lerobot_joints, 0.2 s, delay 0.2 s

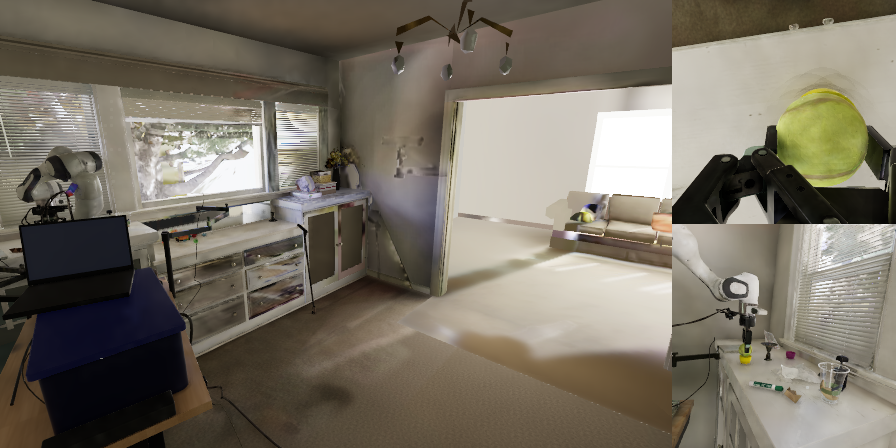R joints 9 -21 19 -145 6 125 21, 369 196 69, 1 -2 -100, -7 100 -2, 63. Camera -2048 -81 601, 79 -56 -25, -58 -82 0
{"j1.pos": 9.4, "j2.pos": -21.3, "j3.pos": 18.5, "j4.pos": -144.9, "j5.pos": 5.9, "j6.pos": 124.7, "j7.pos": 20.6, "grip.pos": 72}

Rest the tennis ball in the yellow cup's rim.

{"j1.pos": 10.1, "j2.pos": -19.0, "j3.pos": 18.4, "j4.pos": -145.0, "j5.pos": 7.0, "j6.pos": 127.2, "j7.pos": 19.3, "grip.pos": 26}
